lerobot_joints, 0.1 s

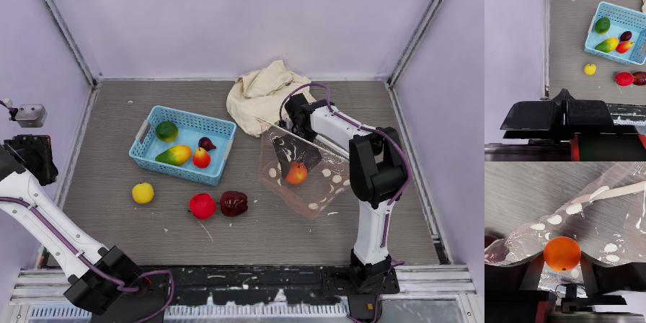R joints 20 115 85 -56 -8 3, 324 -157 49, 1 16 -99, 30 -94 -15, 74. L joints 49 64 86 -78 28 40, 190 434 301, 68 6 -73, 3 -100 -6, 0. Camera -181 16 943, 52 -1 -86, -1 -100 0
{"right_j1.pos": 20.2, "right_j2.pos": 115.3, "right_j3.pos": 85.3, "right_j4.pos": -56.4, "right_j5.pos": -8.1, "right_j6.pos": 3.4, "right_grip.pos": 82, "left_j1.pos": 49.2, "left_j2.pos": 63.9, "left_j3.pos": 85.6, "left_j4.pos": -77.5, "left_j5.pos": 28.3, "left_j6.pos": 39.6, "left_grip.pos": 0}

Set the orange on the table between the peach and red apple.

{"right_j1.pos": 17.6, "right_j2.pos": 107.5, "right_j3.pos": 90.8, "right_j4.pos": -59.9, "right_j5.pos": -10.3, "right_j6.pos": 1.1, "right_grip.pos": 57, "left_j1.pos": 49.2, "left_j2.pos": 63.9, "left_j3.pos": 85.6, "left_j4.pos": -77.5, "left_j5.pos": 28.3, "left_j6.pos": 39.6, "left_grip.pos": 0}
